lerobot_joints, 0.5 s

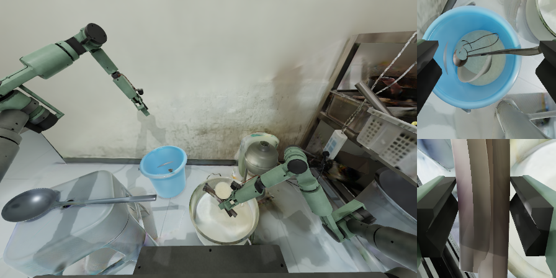R joints 129 -81 -101 -113 58 105 12, 419 -65 446, 10 61 -79, 78 -54 -32, 34. L joints -16 55 -14 -44 -106 93 34, 779 330 717, 17 -34 -93, -90 -43 0, 59. Torso joints 113. Base. Camera 102 -3 1013, 81 1 -58, -1 -100 -2
{"right_j1.pos": 129.3, "right_j2.pos": -81.4, "right_j3.pos": -101.4, "right_j4.pos": -113.1, "right_j5.pos": 58.1, "right_j6.pos": 105.5, "right_j7.pos": 12.2, "right_grip.pos": 45, "left_j1.pos": -16.4, "left_j2.pos": 55.2, "left_j3.pos": -14.1, "left_j4.pos": -44.0, "left_j5.pos": -105.9, "left_j6.pos": 93.2, "left_j7.pos": 34.0, "left_grip.pos": 79, "t1.pos": 113.3, "forward.pos": 0.0, "left.pos": 0.0, "turn_left.pos": 0.0}

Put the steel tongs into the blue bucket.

{"right_j1.pos": 129.2, "right_j2.pos": -81.3, "right_j3.pos": -101.4, "right_j4.pos": -113.0, "right_j5.pos": 58.1, "right_j6.pos": 105.5, "right_j7.pos": 12.2, "right_grip.pos": 0, "left_j1.pos": -6.1, "left_j2.pos": 70.8, "left_j3.pos": -13.8, "left_j4.pos": -57.2, "left_j5.pos": -118.5, "left_j6.pos": 85.9, "left_j7.pos": 44.2, "left_grip.pos": 80, "t1.pos": 113.1, "forward.pos": 0.0, "left.pos": 0.1, "turn_left.pos": -0.2}
